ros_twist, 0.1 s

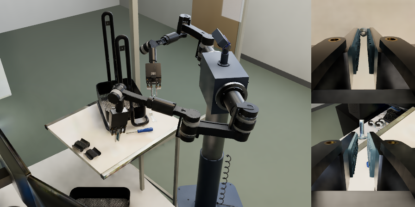R 380 -36 207, 5 82 -58, 100 -6 -1, 11. L 609 139 53, 13 -9 -99, -94 -33 -9, 8. Camera 539 1559 1251, -9 -82 -56, -99 10 0

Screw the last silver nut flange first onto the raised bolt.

right_twist: {linear: {x: 0.000, y: 0.000, z: 0.000}, angular: {x: 0.00, y: 0.00, z: 0.00}}
right_gripper: {position: 0.000}
left_twist: {linear: {x: -0.001, y: -0.006, z: 0.001}, angular: {x: 0.03, y: 0.00, z: -0.02}}
left_gripper: {position: 0.000}
